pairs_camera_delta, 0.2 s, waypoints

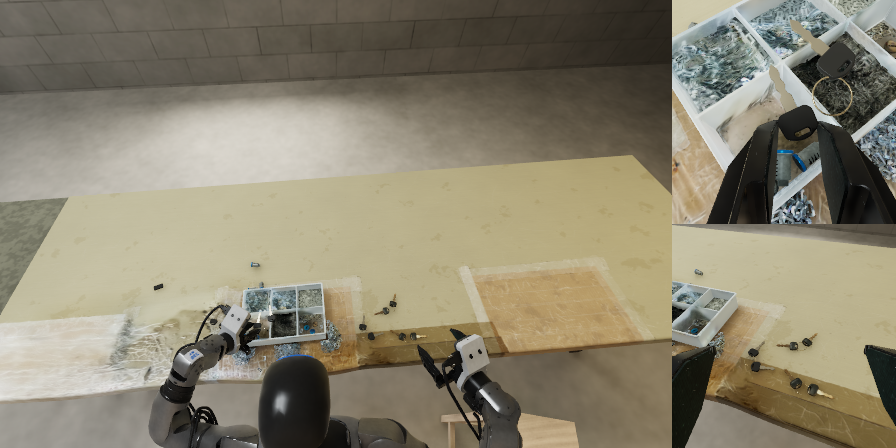R 215 248 741, -42 -46 78, 90 -32 30, 82. L -217 277 937, 44 -8 89, 84 39 -38, 21. Camera 963, -3 -65 -76

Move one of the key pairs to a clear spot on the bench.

R: position x=+0 y=+0 z=+0 | L: position x=+39 y=-10 z=+8 rotation rx=+0.5 ry=+0.4 rz=+0.8 grip=-21
